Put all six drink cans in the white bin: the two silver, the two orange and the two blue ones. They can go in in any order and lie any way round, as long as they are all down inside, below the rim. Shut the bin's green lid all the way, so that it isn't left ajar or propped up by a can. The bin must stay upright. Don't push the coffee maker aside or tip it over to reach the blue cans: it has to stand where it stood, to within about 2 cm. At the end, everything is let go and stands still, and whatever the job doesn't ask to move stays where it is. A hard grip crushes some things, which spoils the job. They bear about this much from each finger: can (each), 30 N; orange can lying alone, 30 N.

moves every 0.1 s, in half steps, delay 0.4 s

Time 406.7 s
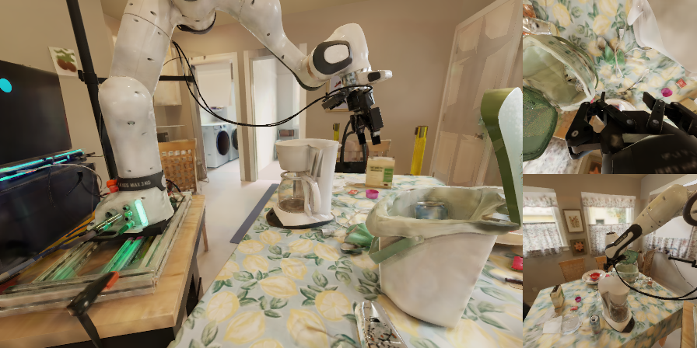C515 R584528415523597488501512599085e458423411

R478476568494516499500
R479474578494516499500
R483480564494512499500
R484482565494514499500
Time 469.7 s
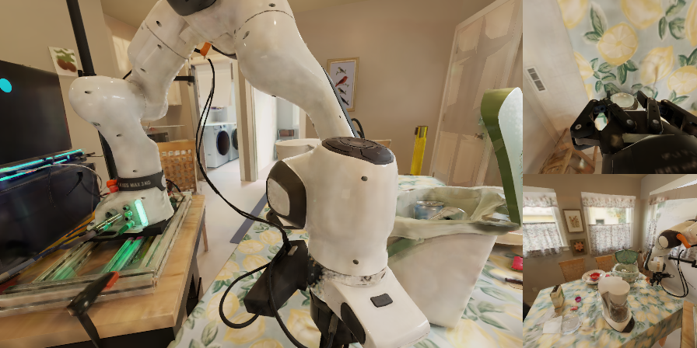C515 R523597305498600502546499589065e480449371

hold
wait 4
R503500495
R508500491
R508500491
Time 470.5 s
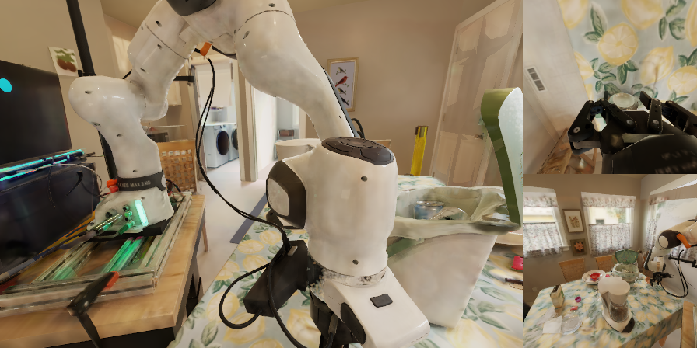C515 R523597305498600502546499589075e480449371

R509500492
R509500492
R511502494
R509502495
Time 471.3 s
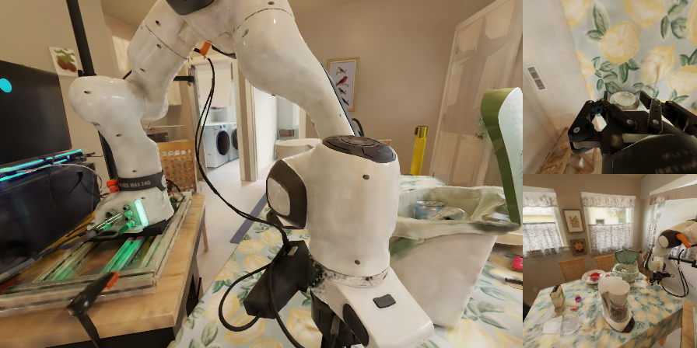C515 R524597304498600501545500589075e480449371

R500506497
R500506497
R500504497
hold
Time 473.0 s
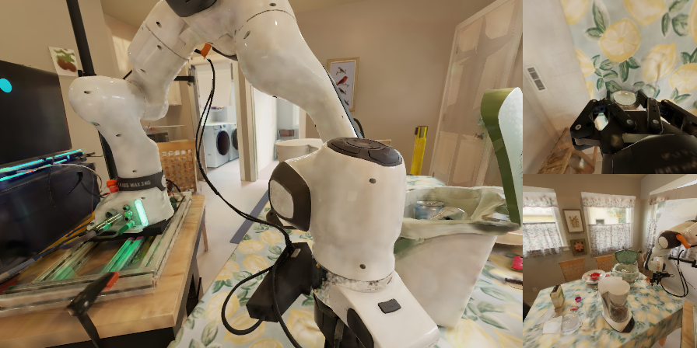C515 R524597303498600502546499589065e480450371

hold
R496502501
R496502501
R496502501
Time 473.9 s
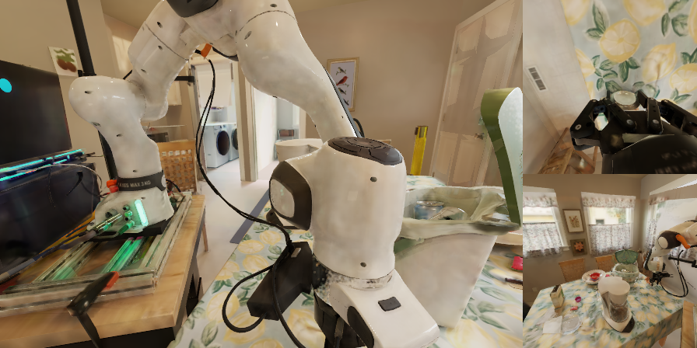C515 R524597303497600501546500589065e480449371

R500440500500494497500
R498400504500486497500
R497368513502478496500
R495342522505466493500
R492328530506456492500
R487324534505450491500
R484326540504446492500
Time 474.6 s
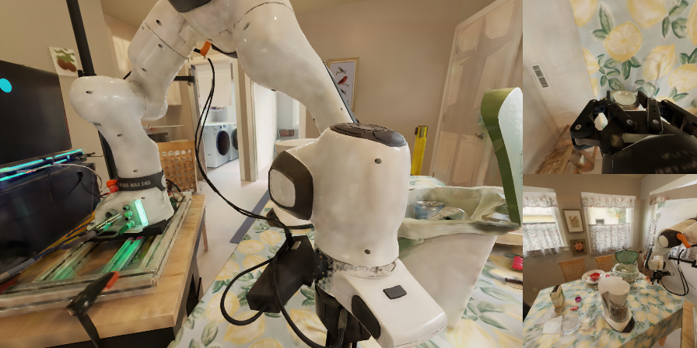C515 R524591301497600499543502590065e479446373

R486330548501442494500
R488334554499442496500
R502340571494444499500
R514346582490446503500
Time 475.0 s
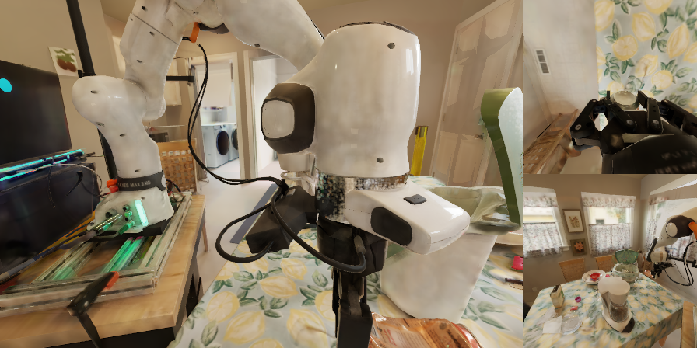C515 R524569302498600497525503597065e468432377

R530378587488452505500
R543406586485462504500
R548432580487468506500
R536456556488478505500
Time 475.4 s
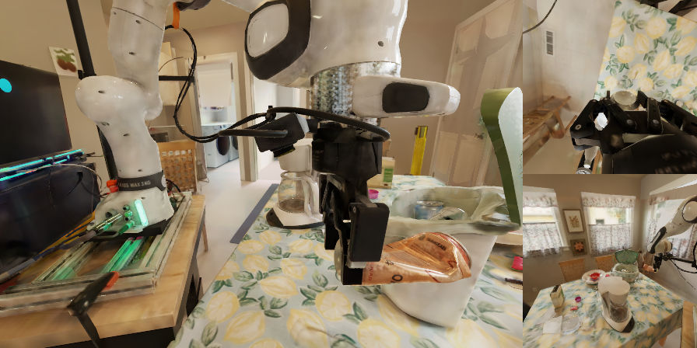C515 R524545307498600493497507600065e453419382

R544464549489478506500
R555466548489476506500
R569462552488474507500
R563466544489480506500
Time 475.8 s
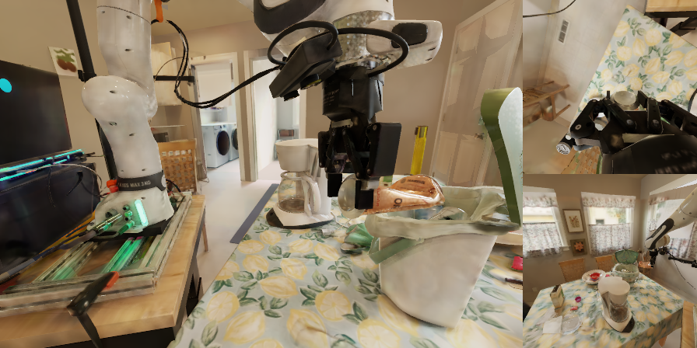C515 R530532319496599485477514596065e443413385

R571470542488478507500
R577476540486476509500
R585478543485472510500
R575482534486478509500
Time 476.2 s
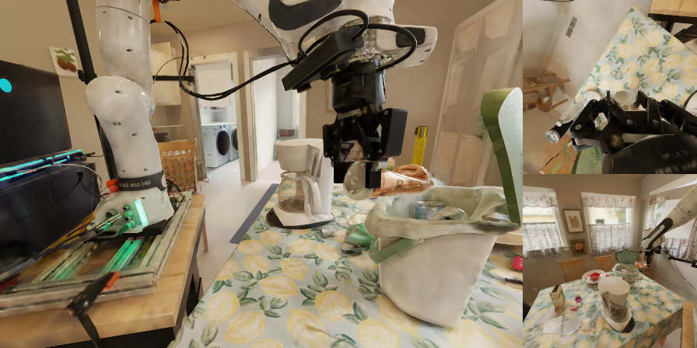C515 R537529327495598479465518592065e443413388

R579486533488476510500
R580488527489476512500
R580488527489474512500
R576490525489476512500
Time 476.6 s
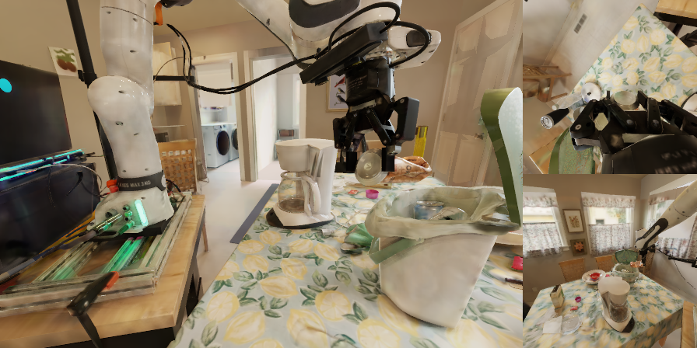C515 R545526335495596473454522586065e447414391

R568496516491478510500
R560500507494482508500
R551502499495486507500
R544502497497488505500
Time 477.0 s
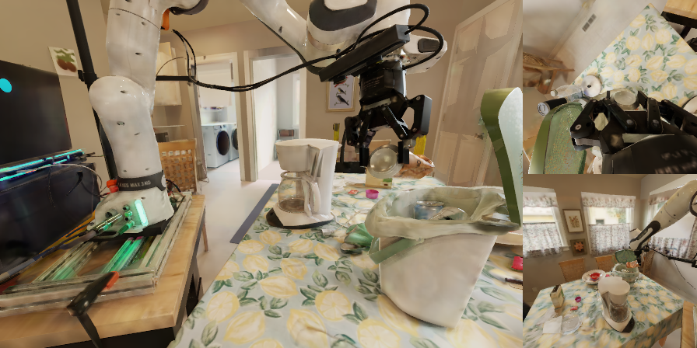C515 R554525340494594467445524580065e453417395

R540502498498488507500
R540500501499490506500
R538500502499490506500e528520490
R538502502501490504500e527520488
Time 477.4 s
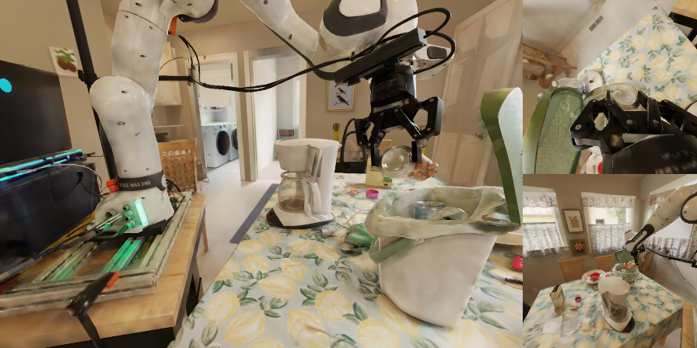C515 R561526342493593463439526575065e458421397

R531500500501490504500
R526498497503492503500
R519496497503494503500
R517494499503494503500
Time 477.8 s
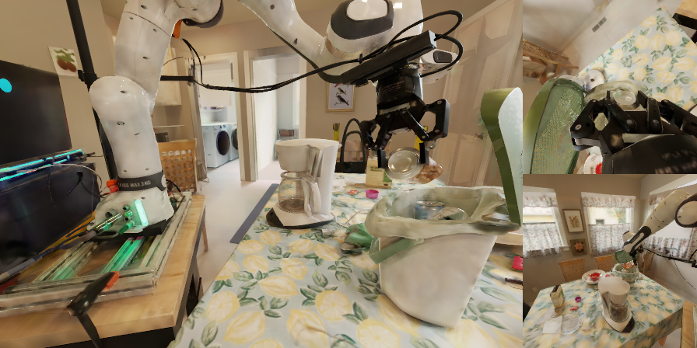C515 R564527342492592461437526573065e461423398

R516494500
R517494502
R514496501
R510498499
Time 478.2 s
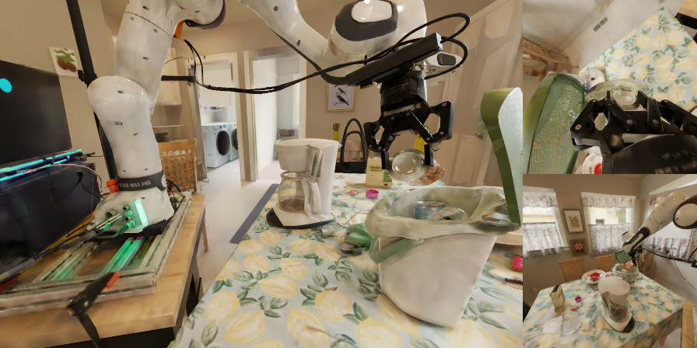C515 R565528342492591460435526572065e463424397

R506500501
hold
hold
hold
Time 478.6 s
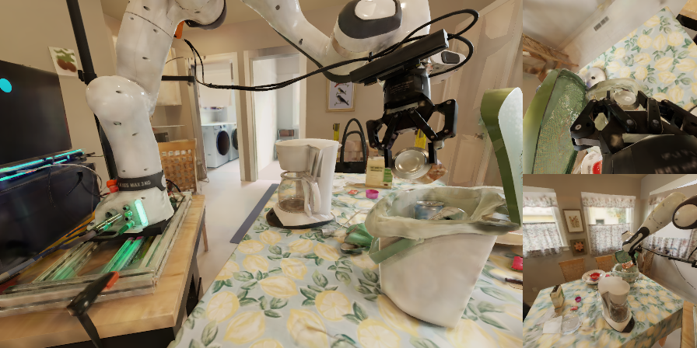C515 R567527342492592461434525571065e463424397

hold
hold
hold
hold
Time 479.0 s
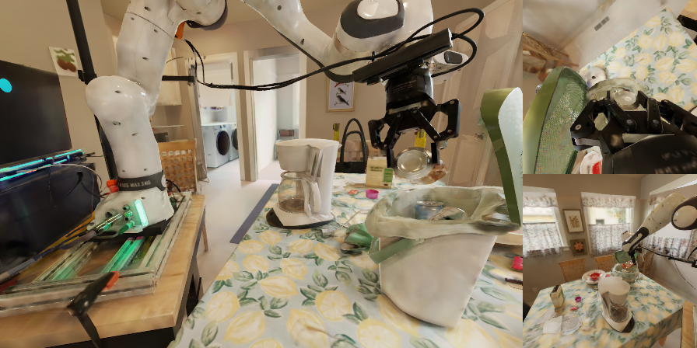C515 R568527342492592461433524570065e464425397

R506518492504498502500
R514534483507494505500
R517550480508494506500
R520560481506494508500
R518560487505494506500
R516556494504494505500
R513548500
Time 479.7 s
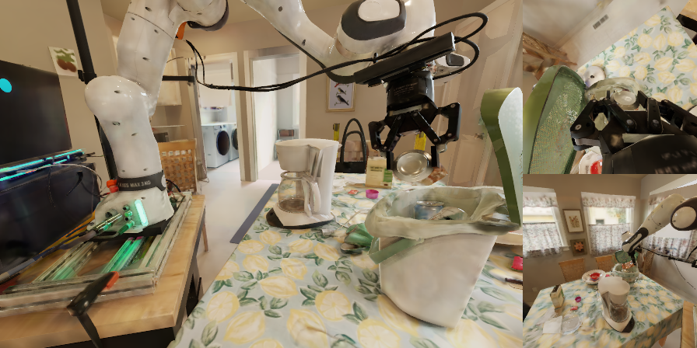C515 R568529341491593463432521570065e465426396

R511540501
R508534501502498499500
R507532499
R507528499
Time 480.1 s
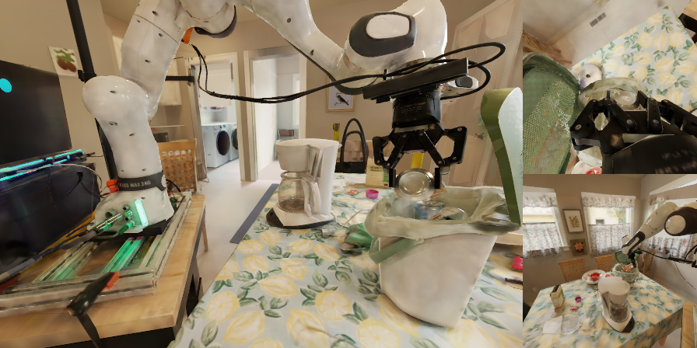C515 R568537340488593466430516569065e470431395

R507526496
R507520496
R507514496
R509508498
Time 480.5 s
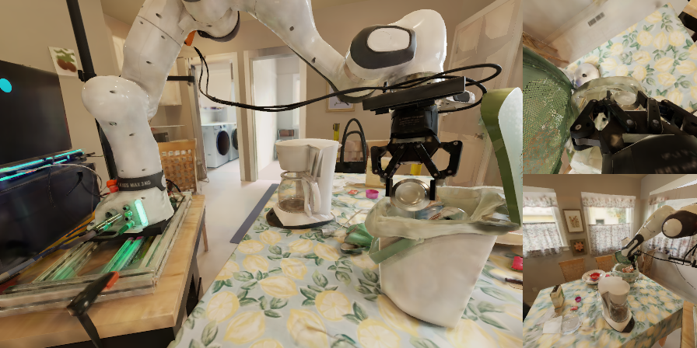C515 R568542341486593467429514569065e472433395

R509506498
R509504498501498494507
R504504499499498496507
R500504500500498497505
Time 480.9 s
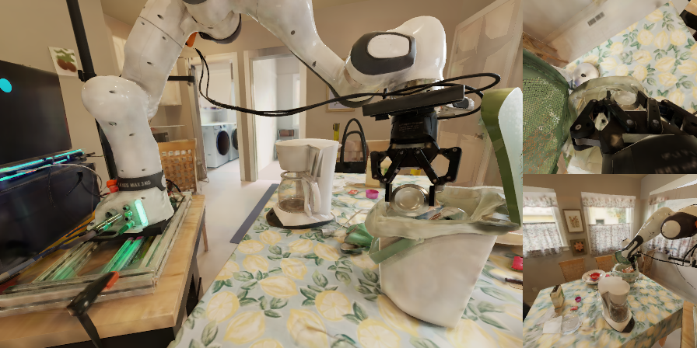C515 R568545340486593467429514569065e473434395

R497504500
R496502501
R496500501
R496498501
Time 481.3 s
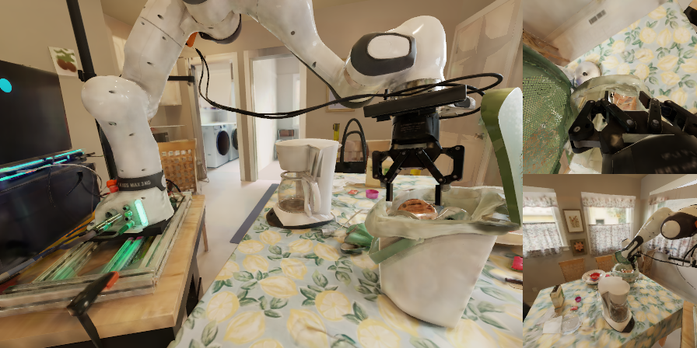C515 R569545340488593466429515569072e473434395

R497496500
R498496501
R498496501
R498496501
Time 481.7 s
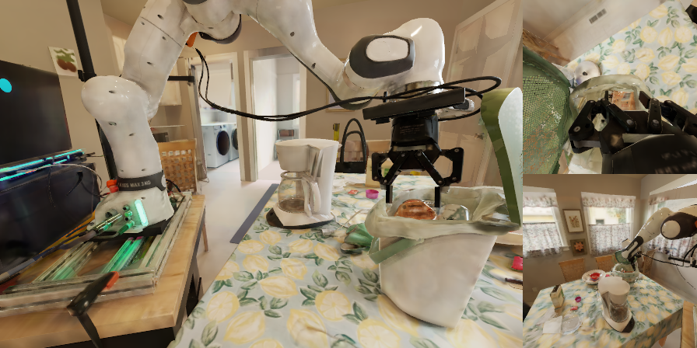C515 R569546340488593466429516568072e473434395

R498496501
R498480504
R498466507
R507452518503500497500
R513444528505498496500
R526438544508498494506
R538438555511498491506
R553436567514498488500
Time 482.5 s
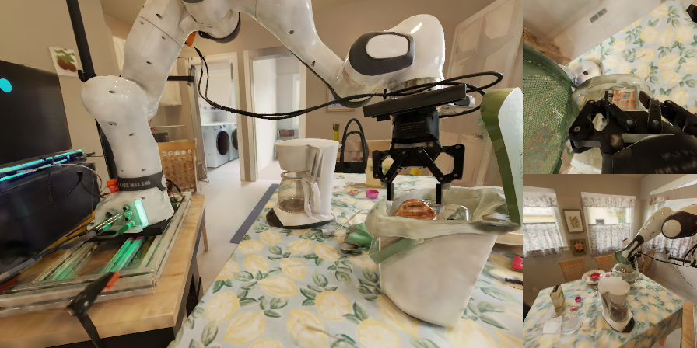C515 R570544340490594467429516568072e472433395

R566434576515496487500
R566442573514496488500
R560452562512498490500
R549464550511498494500
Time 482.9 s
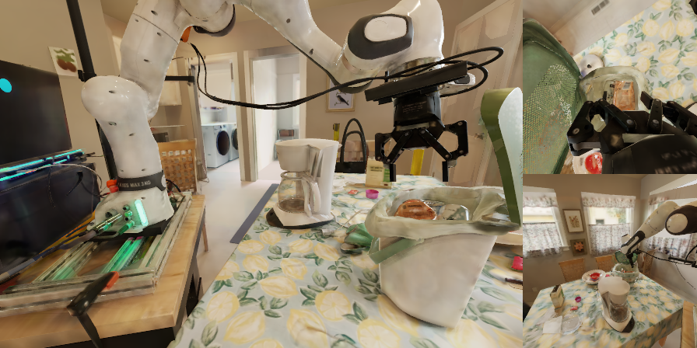C515 R575535346497595470428518567078e469430395

R538476536507500496500
R531482528506500498500
R528486524506500498500
R524490522
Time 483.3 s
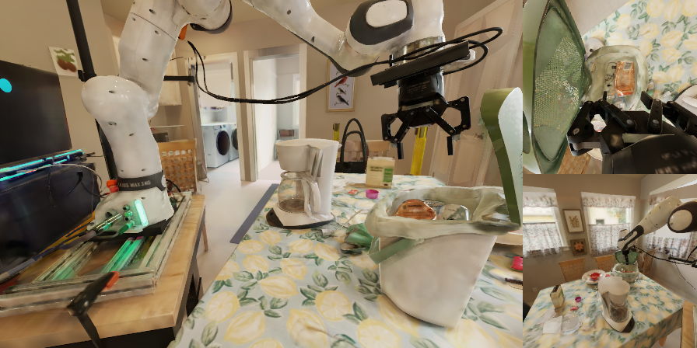C515 R584526356506597477428520567078e468428395

R523492518506500501500
R521494516
R520496515504500502500
R519498513503500500500
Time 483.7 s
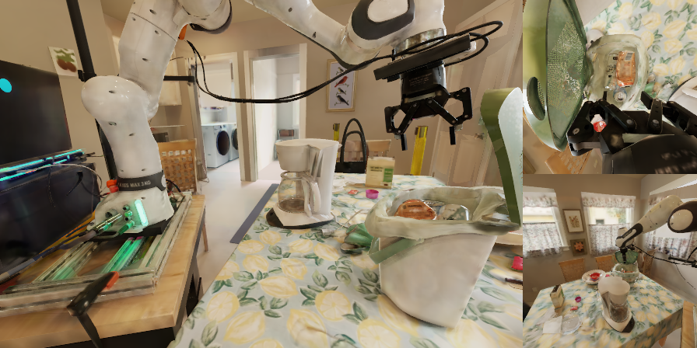C515 R589522361510597480429521567078e468428396

R519500513
R516502510
R515504506
R513506503
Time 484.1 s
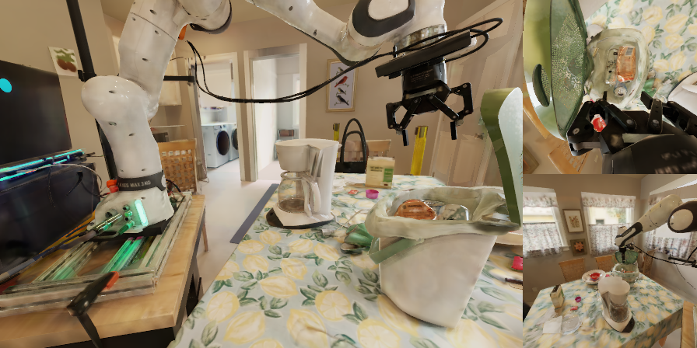C515 R591520363512598482429521567078e468428396

R511508501
R508508501
R508508501
R508508501
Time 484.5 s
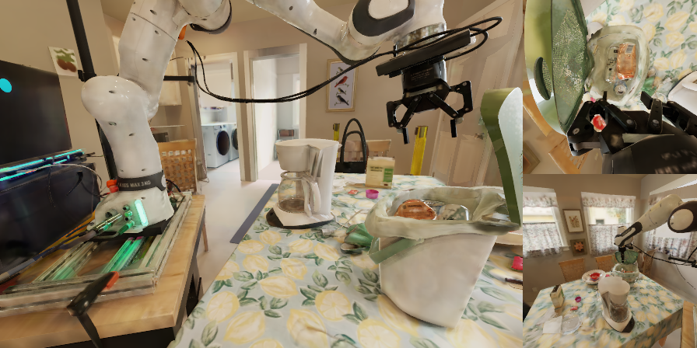C515 R592519365513598482429522567078e468428396

R507506499
R506504498
R503502497
hold
hold
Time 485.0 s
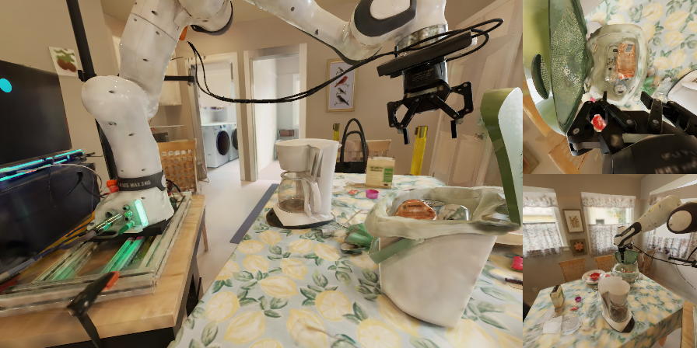C515 R592520365512598483429521567078e469429396

R497496500
R497498500
hold
hold
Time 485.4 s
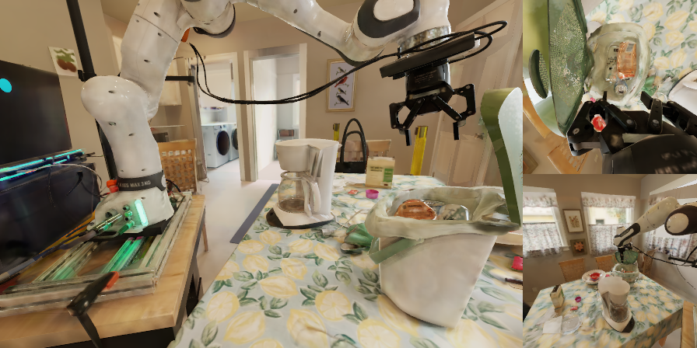C515 R593521365511598483429520567078e470431396

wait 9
R494472499496500498510
R490444498492502499510
R490408491486504499508
R487382485482506497500
R498368460486512496500
R510366440491518495500
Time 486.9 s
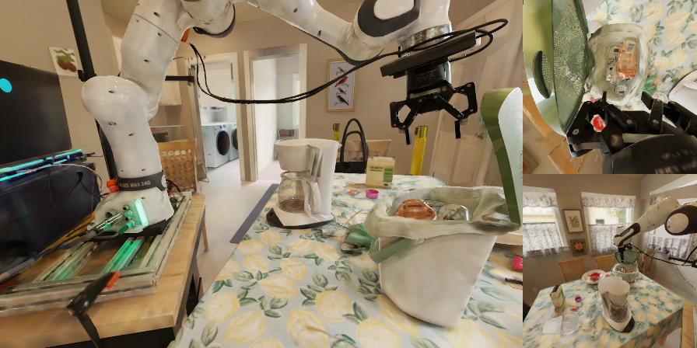C515 R593520365512598482429521567084e470430396

R523396418496522495500
R532432413501522494500
R538464421505520496500
R543488436505516496500
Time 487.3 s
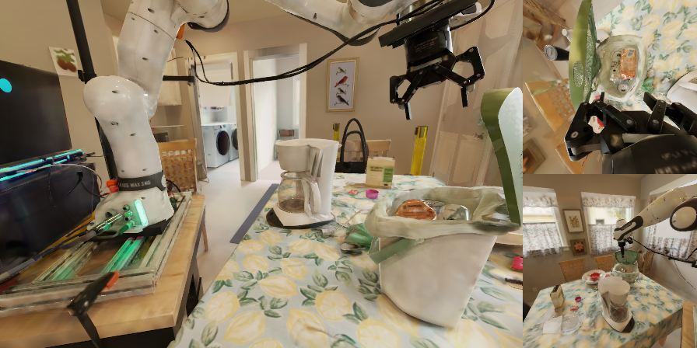C515 R592504363513597478430524567088e466427396

R544500450503510497500
R542504460500508497500
R537502466
R533500470500504497500
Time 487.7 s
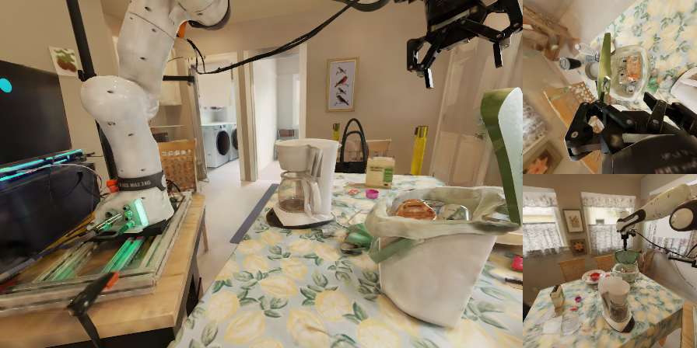C515 R592490351513597479437524574088e467427393

R529500473
R526500475502504499500
R525500474
R526500475
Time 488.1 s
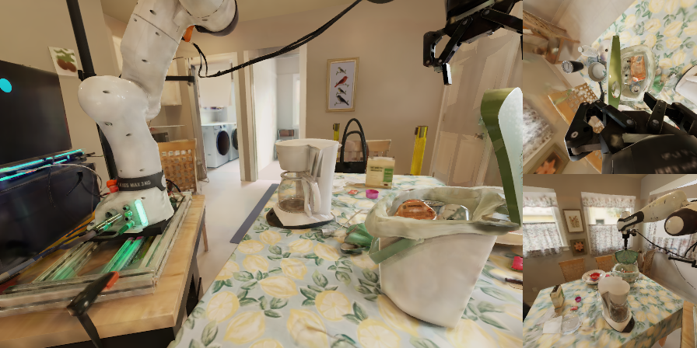C515 R596490345513597480440524577088e471431390

R525502480499504498500
R521504485
R519506489
R518506493
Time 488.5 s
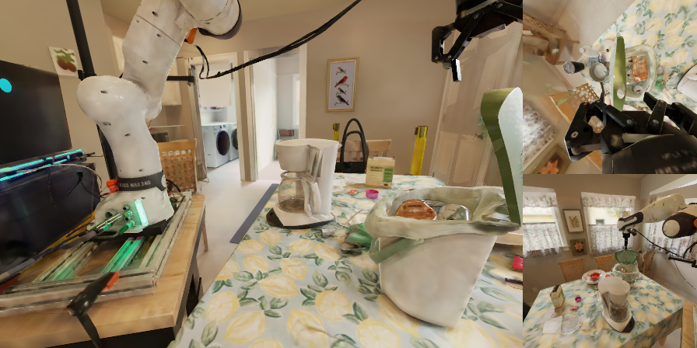C515 R597489342513597481442523578088e473434388

R515506493
R515506493
R513506494
R510504497
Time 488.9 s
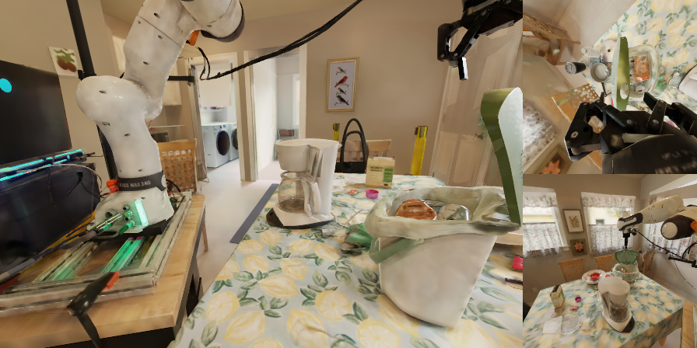C515 R598489341513597481442524578088e474435387

R507502499
hold
hold
R497498503
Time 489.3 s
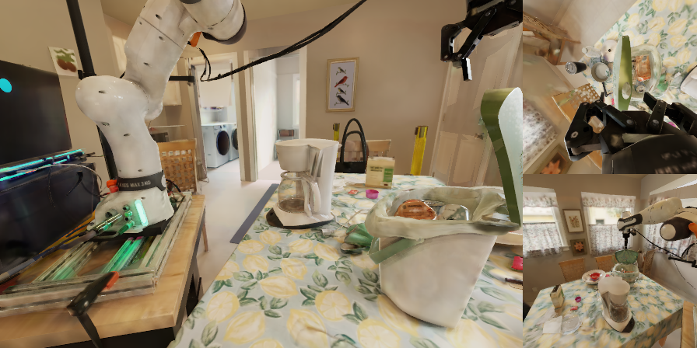C515 R599490340514597480442524578088e475437387

R496498501
R496500501
R496500501
R496500501
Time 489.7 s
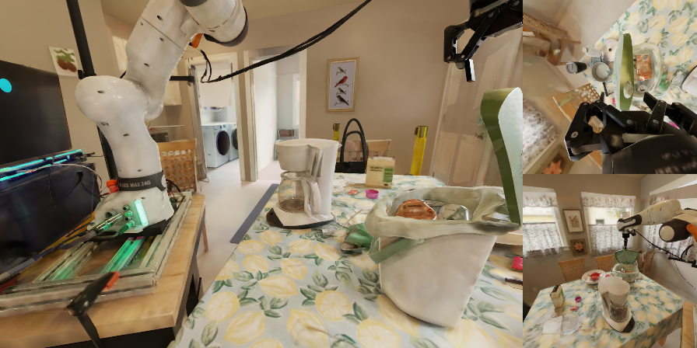C515 R600490340514597480443524578088e476438386

R496500501
R496500501
R496500501
R496500501
R496500501
R496500501
R496500501
R496500501
R496498501
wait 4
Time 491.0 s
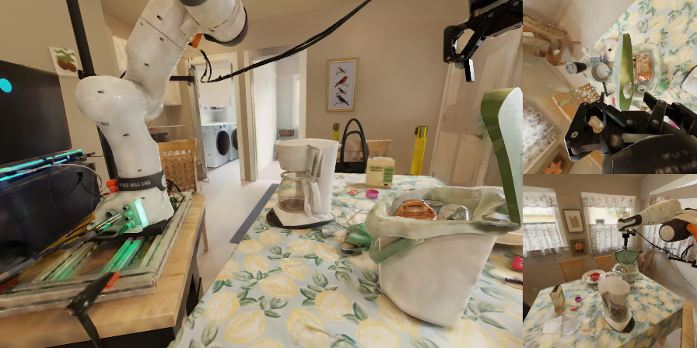C515 R600490340514597480443524579088e476438386

hold
R502500496
R502500496
R503516495
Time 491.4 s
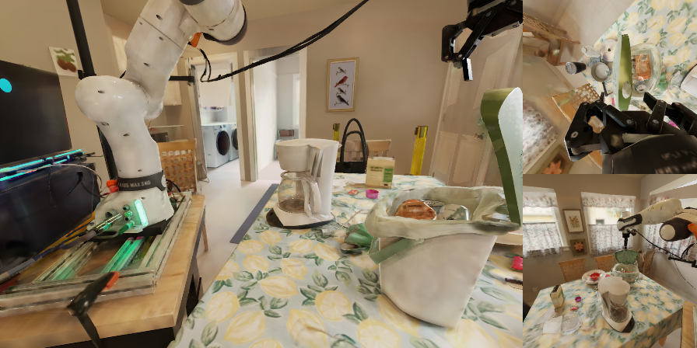C515 R600490341513597481443523579088e476437386

R503532495
R505552496
R503564497
R497568505497498497500
R490566513493500495500
R476554530492500494500
R463542544492500494500
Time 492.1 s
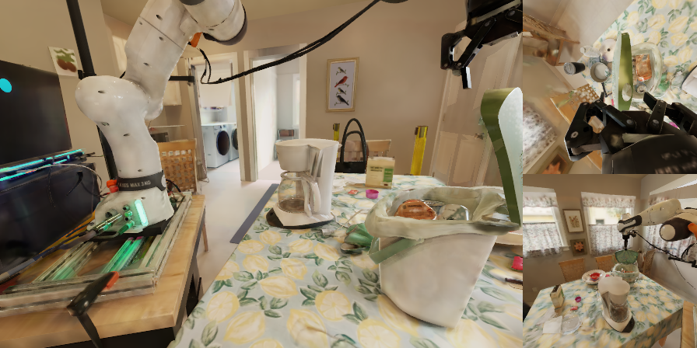C515 R600494340513597481443523579088e476437387

R451534551491500492500
R446530550491502492500
R443534550490502491500
R443540547488502489500
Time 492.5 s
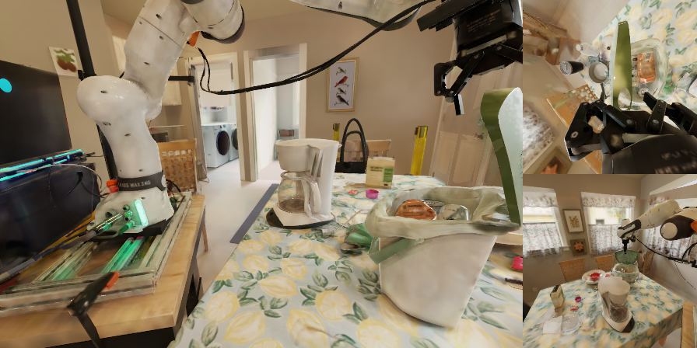C515 R600505343515596478443527577088e474435390

R446548545487502487500
R448552541486502486500
R453556537486502486500
R456556534486502486500
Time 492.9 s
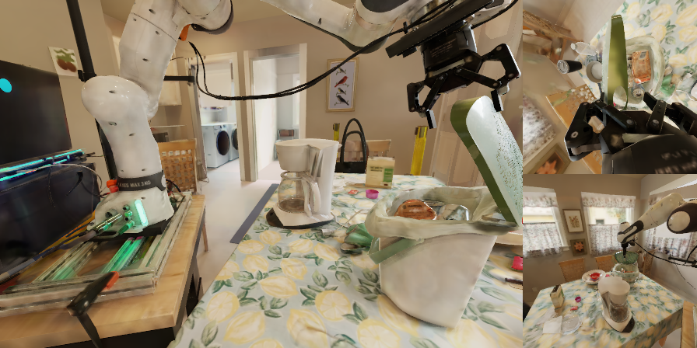C515 R594510351519594473443533575088e467428395

R460558530484502484500
R466554528486504486500
R477538516490504488500
R480522517492504491500
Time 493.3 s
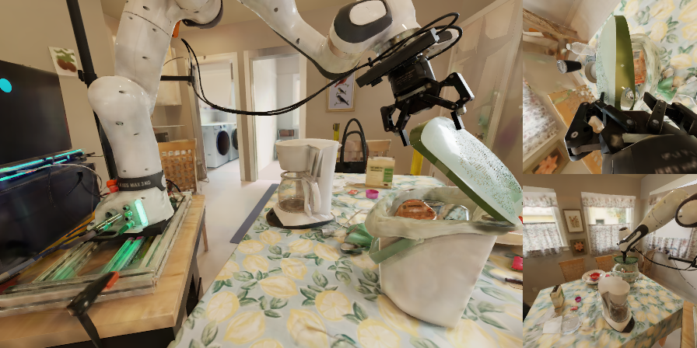C515 R588520359524591466445542572088e461423400

R485508513494502492500
R486502512494502492500
R489498509495502494500
R492490506498502494500
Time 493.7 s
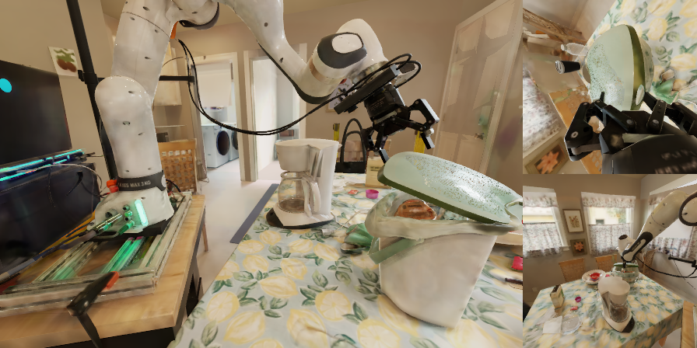C515 R582529365528587460447549569088e459422404

R497482503
R497476500500504497500
R499472498
R499472498
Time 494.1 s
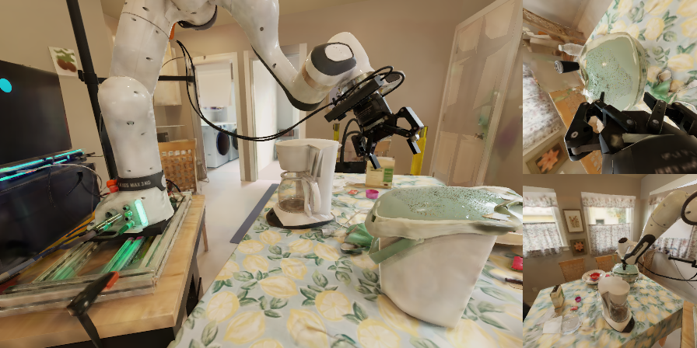C515 R579533369530586458448551568088e457421406

R496474498500504500500
R496476495
R497480490
R500482487
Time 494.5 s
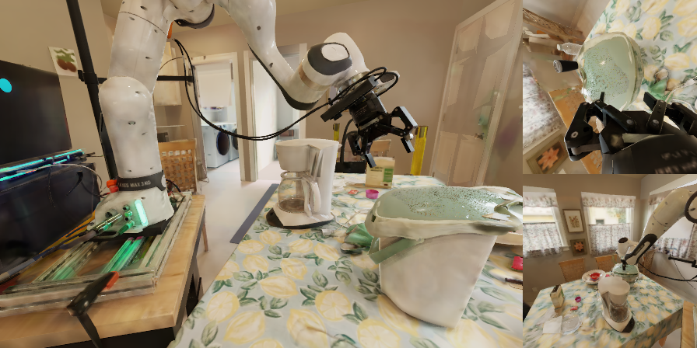C515 R577532372531586459448551569088e456420406

R501484486
R503484485
R503484485
R507484486
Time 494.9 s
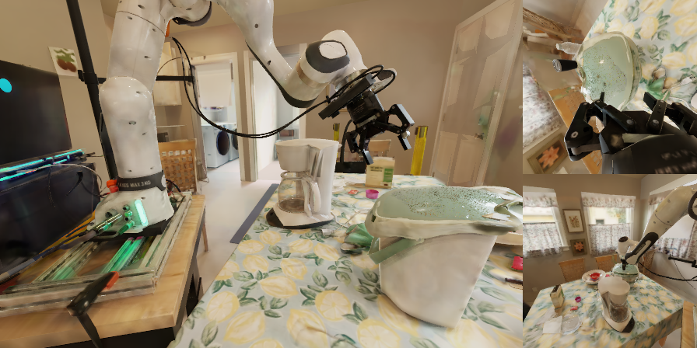C515 R577530373531586460448550569088e454419405

R508488491
R509492495
R507496496
R506500498
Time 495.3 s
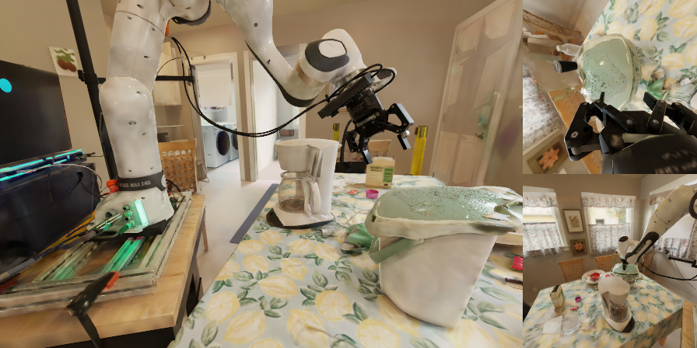C515 R576530372530586460449550569088e454418405

R506502498
R504504499
R504504499
R504504499
